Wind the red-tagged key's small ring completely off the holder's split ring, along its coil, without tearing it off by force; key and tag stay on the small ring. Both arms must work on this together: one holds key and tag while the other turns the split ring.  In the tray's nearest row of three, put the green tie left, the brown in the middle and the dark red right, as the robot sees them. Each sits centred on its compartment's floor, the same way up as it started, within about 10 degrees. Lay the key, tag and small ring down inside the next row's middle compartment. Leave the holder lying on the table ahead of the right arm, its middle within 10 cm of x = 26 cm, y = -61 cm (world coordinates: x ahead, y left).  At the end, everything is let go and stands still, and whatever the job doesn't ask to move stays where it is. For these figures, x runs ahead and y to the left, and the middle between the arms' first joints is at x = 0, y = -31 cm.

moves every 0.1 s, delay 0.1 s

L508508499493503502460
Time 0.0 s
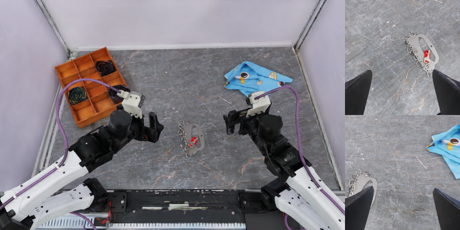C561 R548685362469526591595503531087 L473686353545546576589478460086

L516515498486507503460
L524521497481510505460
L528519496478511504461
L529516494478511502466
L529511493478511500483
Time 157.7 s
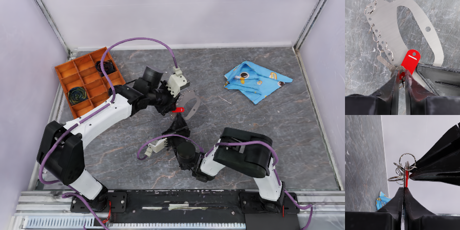C561 R496703369464503593503400504002 L494698376563568536550500413006

R501505500 L499499499
R501505500
R501504500
R501503500
R501503500
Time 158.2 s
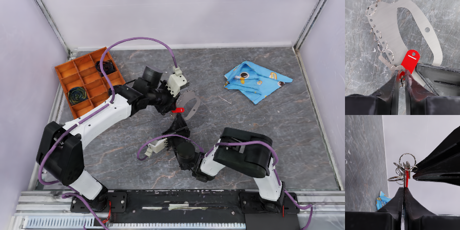C561 R496703369464504593502400505002 L494698376564568537550500413006

R501503500
R500502500
R500502500
R500502500
R500502500
hold
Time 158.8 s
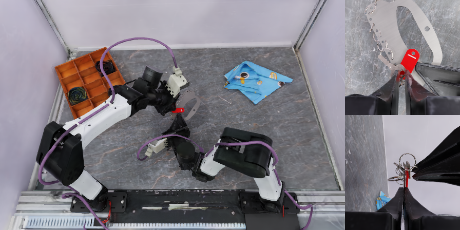C561 R496703369464504593502400505002 L494698376563569536550500413006

R500502500
hold
R500502500 L498498500504500495500
L496497499507500490500
L495497497510500485500
L497495498511501481500
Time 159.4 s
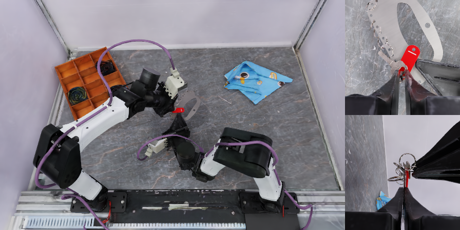C561 R496703369464504593502400505002 L492698374565566538551500414006

L502493501512502479500
L503492502513502478500
L506492503510502483500
L507492503508503488500
L509490504506503492500
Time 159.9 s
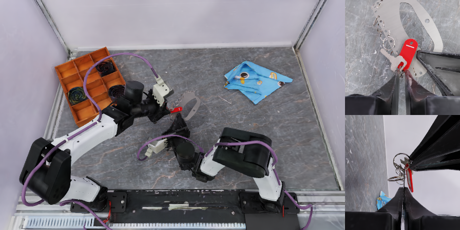C561 R496704369464504593501400505002 L489699373575549545552499415006

L507494502504503495500
L504500500502502497500
L503502499
L502503500
L501502500
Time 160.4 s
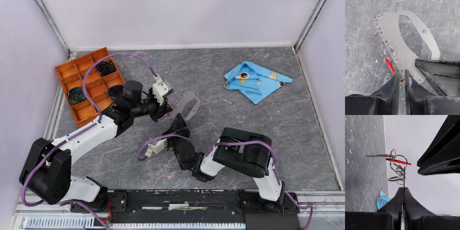C561 R496704369464504593501400505002 L491697374578543546550501414006

L501502500
L500503500
L500504500
L500504500
L500503500
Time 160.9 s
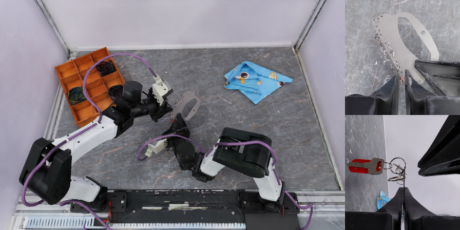C561 R496704369464504593501400505002 L491696374579541546550501413006

L500503500
L500503500
L500503500
L500502500
hold
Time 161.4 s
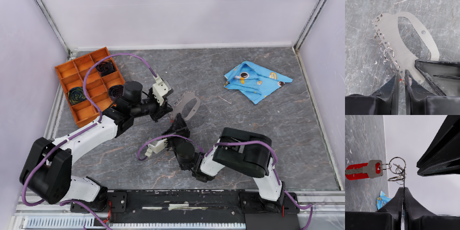C561 R496704369464504593501400505002 L491697374579542545550501413006

hold
hold
hold
hold
hold
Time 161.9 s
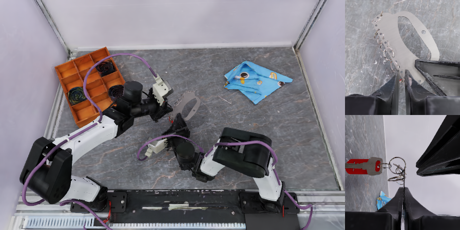C561 R496704369464504593501400505002 L491697374579542545550500413006

hold
hold
hold
hold
hold
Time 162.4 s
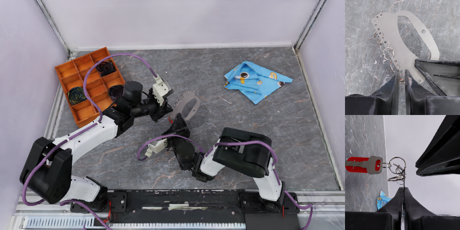C561 R496704369464504593501400505002 L491697374579542545550500413006

hold
L490493498
L480487495
L469483499
L464478503501501500500
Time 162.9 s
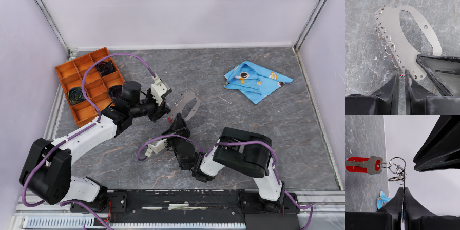C561 R496704369464504593501400505002 L488697374577544546552499414006

R501499499494500498499 L464483511501503502500
R501498499488500495499 L467489518500505503500
R501497498485500494499 L474491518501506503500
R501495498483501494499 L475498520500507504500
R499500498481501493499 L474501519499507504500
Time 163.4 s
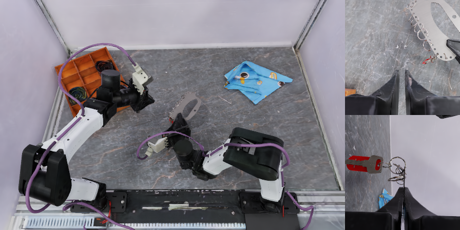C561 R497702369465512593499401513002 L473693382574546548555498417006

R500507497481502491499 L476498519500507503500
R502510496480504491499 L475497520501506503500
R504509495481506491499 L478497517501507503500
R505507495482507492499 L480497516501507502500
R507505495486506494499 L485497512500506501500
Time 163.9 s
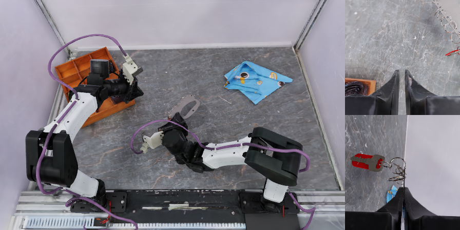C561 R495702369469532589495406532002 L462694392572551546555499416006

R509503494483508494499 L493497504501506500500
R510501493480510494499 L500495498501506500500
R508497493477512495499 L503494496502506499500
R510499492474513496499 L503493497502505499500
R516509491472514494499 L502493498502504499500
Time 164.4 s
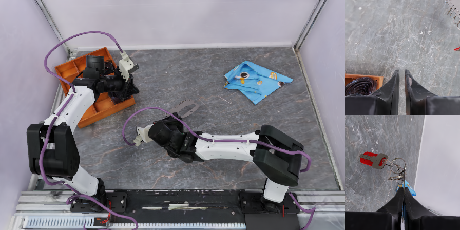C561 R492698368476549584499414550002 L458695394572553544553498415006

R521518491470514492499 L502493499502504499500
R523521489469514491499 L502494500502503499500
R523518487470514493499 L501496500502502499500
R521513487470514495499
R520511487471514497499
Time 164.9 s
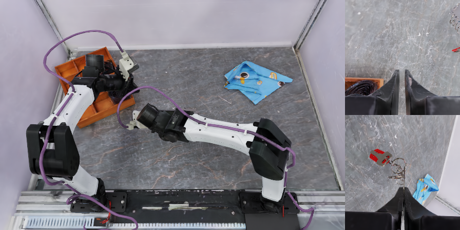C561 R492699368486572568509433574002 L459693394574552543550500413006

R520510487470514498499
R520510486470513499499
R519510485470513501499
R518509484471512502499
R517508484471512503499
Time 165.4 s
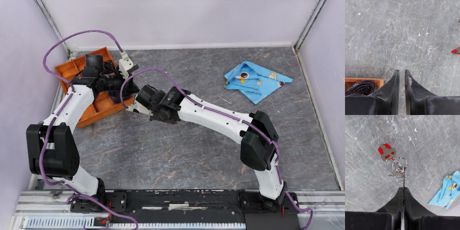C561 R493699368489588545526459587002 L459693394574551543550500413006

R515507483471512504499
R514506483471512506499
R514506482472512507499
R513505482472512508499
R511504482472512509499
